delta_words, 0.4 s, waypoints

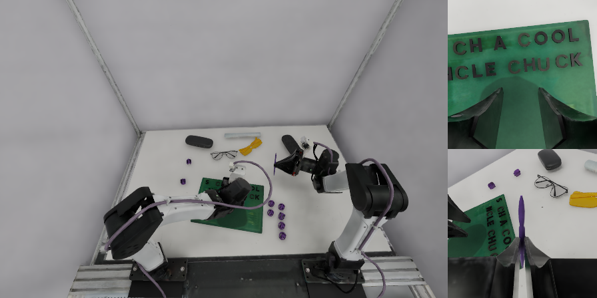R 214 685 490, -92 2 40, 38 31 87, 6. L 30 749 384, 22 64 74, 96 -2 -27, 45. Camera 825, -2 76 65, 100 3 0

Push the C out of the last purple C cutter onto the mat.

R right 0 close 6 L left 158 down 5 away 61 ccw 15 tipleft 1 open 1
